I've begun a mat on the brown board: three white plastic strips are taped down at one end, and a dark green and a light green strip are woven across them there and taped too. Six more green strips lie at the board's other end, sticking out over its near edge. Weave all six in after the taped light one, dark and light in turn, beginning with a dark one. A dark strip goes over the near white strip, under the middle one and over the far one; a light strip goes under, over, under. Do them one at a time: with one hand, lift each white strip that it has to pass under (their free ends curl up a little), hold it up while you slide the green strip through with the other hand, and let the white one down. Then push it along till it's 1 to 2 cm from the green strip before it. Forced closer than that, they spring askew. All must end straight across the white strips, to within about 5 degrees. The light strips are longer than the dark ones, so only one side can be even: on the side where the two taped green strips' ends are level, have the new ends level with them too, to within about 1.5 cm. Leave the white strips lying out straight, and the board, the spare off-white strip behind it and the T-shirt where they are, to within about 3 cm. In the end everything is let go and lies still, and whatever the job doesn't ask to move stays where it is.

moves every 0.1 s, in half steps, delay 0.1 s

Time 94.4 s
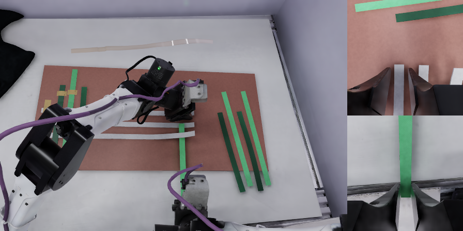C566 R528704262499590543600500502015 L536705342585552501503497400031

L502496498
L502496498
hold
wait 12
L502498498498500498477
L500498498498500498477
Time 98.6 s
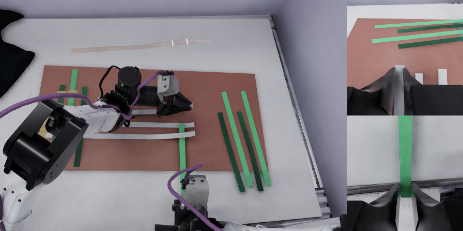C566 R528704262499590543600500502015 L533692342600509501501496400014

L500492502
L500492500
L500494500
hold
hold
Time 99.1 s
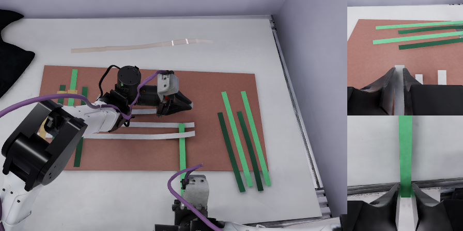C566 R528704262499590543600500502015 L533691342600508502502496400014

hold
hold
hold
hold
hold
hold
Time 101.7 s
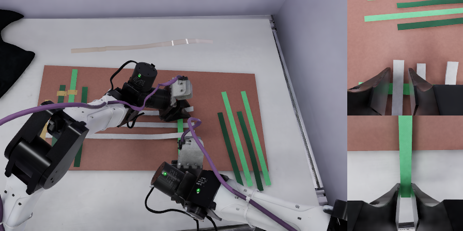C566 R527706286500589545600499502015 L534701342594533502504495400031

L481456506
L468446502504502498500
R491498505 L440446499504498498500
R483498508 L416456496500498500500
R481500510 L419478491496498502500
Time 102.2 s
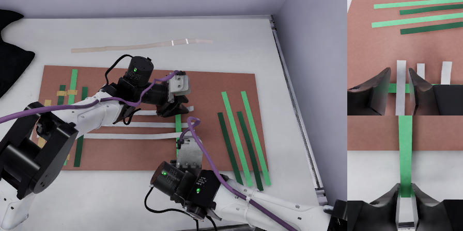C566 R526705287498589545600501503015 L530693342594532505506499400031

R472504515 L419490489494498503500
R464506518 L418500480494500503500
R451504525 L408502473493500505500
R464504518 L432500480494502501500
R462506518 L429496484496502502500
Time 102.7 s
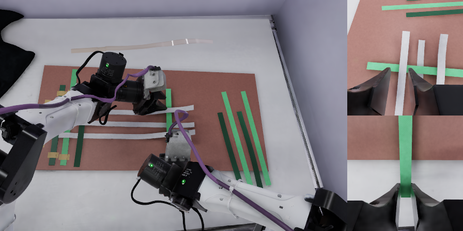C566 R518705291498589545600501503015 L513689342593535511512498401031

R460506520 L428498482496502502500
R447506526 L413504472492500503500
R460506518 L428502478492502501500
R462506516 L428498478494502499500
R462506516498504496500 L428500476494502499500
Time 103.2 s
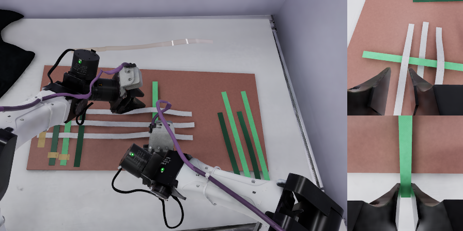C566 R508704296497589545600502503015 L499686343591538516518500402031

R449506520496504496500 L415506468492502501500
R464510512496504496500 L431504474492502501500
R467512508497504494500 L430500476492502499500
R467512504495504493500 L429504470490502501500
R453510509497504494500 L417508466488502501500
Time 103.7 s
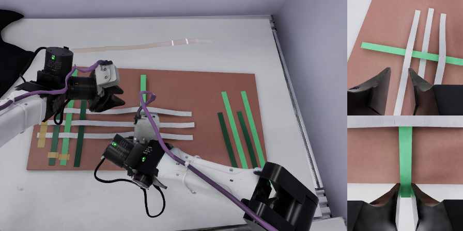C566 R499704301497589546600502503015 L485684342589540521522501403031

R465510504497502494500 L433508470488502499500
R466512496495502493500 L433506468490502499500
R465512492495504491500 L434508464488504499500
R451512492495504493500 L420506463488502499500
R463516488495504493500 L435506468488502497500
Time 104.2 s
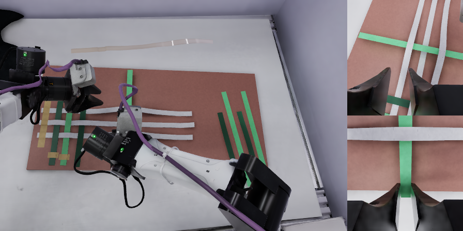C566 R487704305496589545600503503015 L470683341587543525527501404031

R469518486495504491500 L437502469489502495500
R471516487495504491500 L439498467491504495500
R457514489495504493500 L425494469491502495500
R469516486497504494500 L440488477493502493500
R477516487495504491500 L442482481495502491500
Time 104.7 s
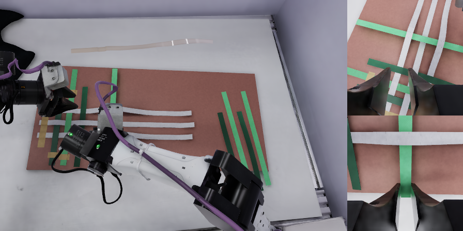C566 R476704305495589545600504503015 L453684339583548528532499405031

R481516490495504491500 L444480477495502491500
R472514497495504491500 L430478478495500491500
R481516494497504492500 L442482481495500491500
R486518498495502491500 L444484479495500489500
R489518505495502489500 L448490478493502489500
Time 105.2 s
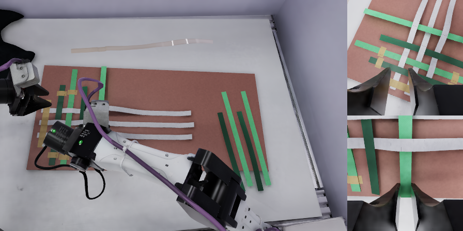C566 R469705307495590544600504503015 L438681338580550533536502407031

R489514509495502491500 L454492479491502487500
R488516519497502492500 L458496483489500487500
R495518524495500489500 L474506483488502484500
R502516518495500489500 L492510483488502484500
R506516519495500489500 L501510488488502483500
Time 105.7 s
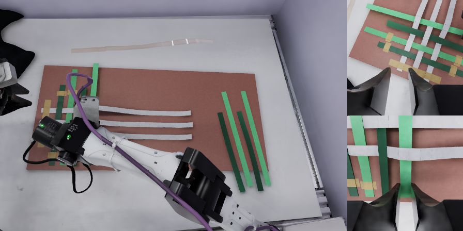C566 R462705310495590544600504504015 L427679337578552535538505407031

R513516514495500489500 L507508491490502483500
R508514499495500491500 L511508493490502483500
R510516483495500491500 L510506497490500483500
R515518478495500489500 L508506499490500483500
R515516476497502492500 L508506499492500485500
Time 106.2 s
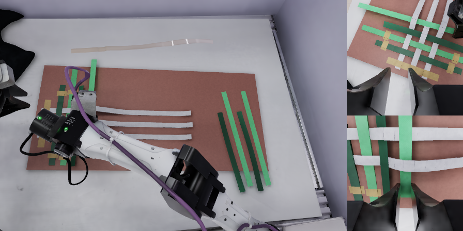C566 R461705313495590544600503503015 L427679336579551533537503407031

R515516474497502492500 L506500497495500487500
R516516470497502492500 L506496497499500492500
R516516466497504492500 L504494498
R516514466497504492500
R516510470497506494500
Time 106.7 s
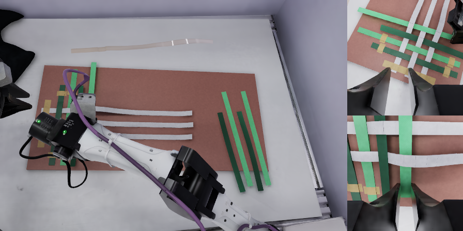C566 R461706311496590543600502504015 L428680335582547531537498407031

R517508476499506494500
R521508478499506494500
R520508480499504494500
R518504484499504494500
R514498485
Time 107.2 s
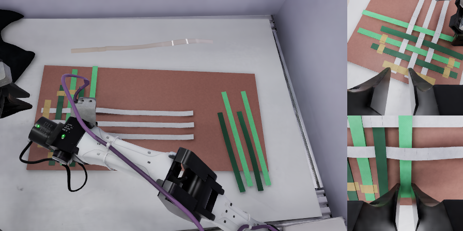C566 R462708309498590542600501503015 L428679335583547531537498407031

R514496485
R514496487
R511494489
R509492493
R506492497
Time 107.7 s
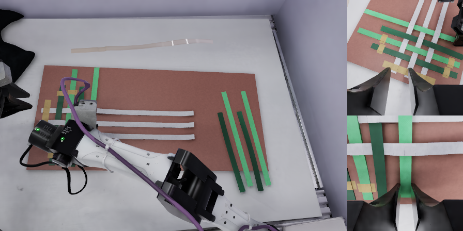C566 R462708308499591542600500502015 L428679335583547531537498407031

R504492500
R500492504
R498494504
R496496504
R496496504
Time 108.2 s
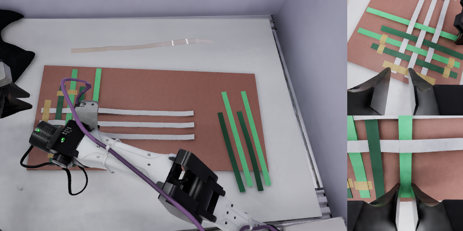C566 R463708307500591542600499501015 L428679335583547531537498407031

R496496504
R496496504
R496496504
R496496504
R498496504
R498496504
R498496504
R498498502
R498496502
R498498502
R498496504
R498498502
hold
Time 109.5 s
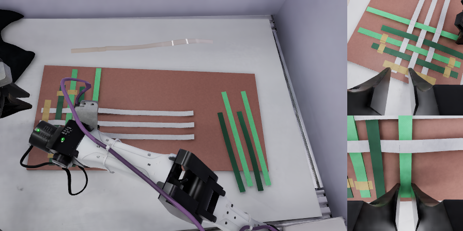C566 R463707307500591542600500501015 L428680335582547532537498407031

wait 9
R500502500
R498502498
R493502495500498500500
R487502492
R485500492
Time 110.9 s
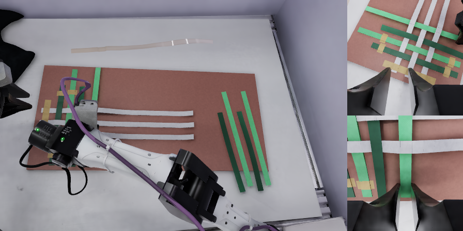C566 R463707308499591542600500501015 L428680335582547531537498407031

R485504490500496500500
R491512489
R493518489
R495518491
R495518491
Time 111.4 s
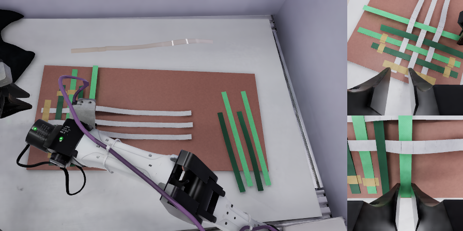C566 R461705307498590543600501502015 L428680335582547531537498407031

R495520491
R495520491
R497520492
R499524492
R502526496499500494500
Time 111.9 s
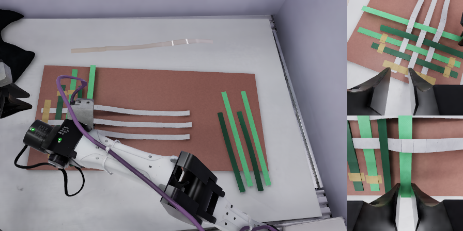C566 R460704307497590543600502503015 L428680335582547531537498407031

R504522498
R504512500
hold
R500494502
R500494502
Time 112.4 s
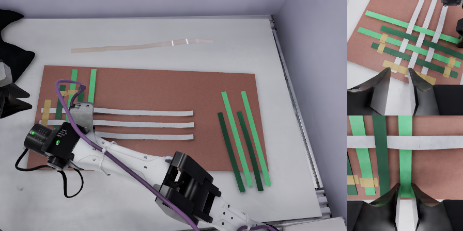C566 R461708306499591542600499503015 L428680335582547531537498407031

R500494502
R500494502
R498494502
R498496502
R498496502
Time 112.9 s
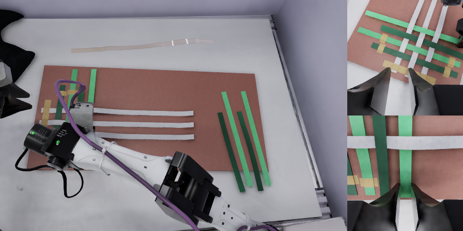C566 R461708306499591542600499503015 L428680335582547531537498407031

R498496502
R498496502
R500496502
hold
hold
hold
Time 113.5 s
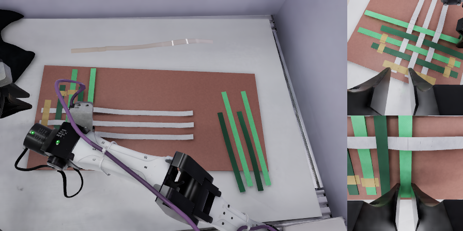C566 R461707306499590543600499503015 L428680335582547532537498407031

hold
hold
hold
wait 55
R500500500500500500514
R500500498500498500512
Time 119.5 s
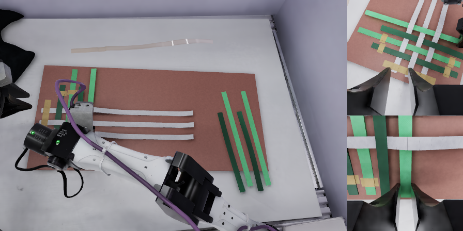C566 R461707306499590543600499503016 L428680335582547532537498407031

R500500500500500500509
hold
R498494498
R496490496
R497482490
